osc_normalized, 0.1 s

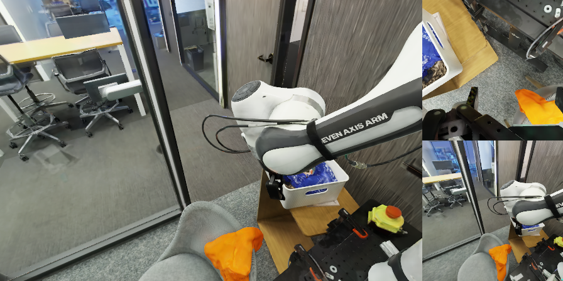R 328 127 406, -20 -29 -93, -63 77 -11, 85. Camera 83 463 933, 69 -31 -65, -48 -87 -8

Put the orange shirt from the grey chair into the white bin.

[0.008, 0.099, -0.098, -0.039, 0.041, 0.154, -0.99]
